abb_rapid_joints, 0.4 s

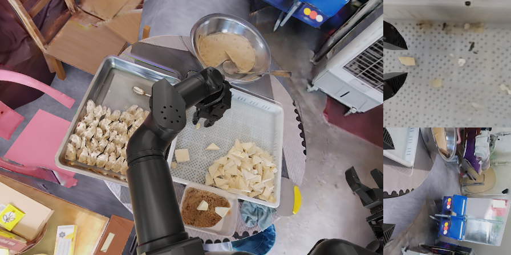R joints 0 -10 -28 -146 2 69 47, 474 -334 279, 93 26 -28, 27 -96 0, 94. L joints -85 31 -102 -58 159 50 62, 524 196 47, 0 0 -100, 16 -99 0, 34. Camera 67 346 913, 43 -12 -89, 28 -92 26
T_ROB_R: MoveAbsJ [-0.3,-9.8,-27.6,-146.4,1.8,69.1,46.7], vmax, fine, tool0;
T_ROB_R: g_MoveTo 94.4;
T_ROB_L: MoveAbsJ [-85.4,30.6,-102.0,-57.8,159.0,49.7,61.7], vmax, fine, tool0;
T_ROB_L: g_MoveTo 34.1;

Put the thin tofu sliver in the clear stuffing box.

T_ROB_L: MoveAbsJ [-84.7,29.6,-102.2,-56.0,158.0,50.2,60.4], vmax, fine, tool0;
T_ROB_L: g_MoveTo 35.4;
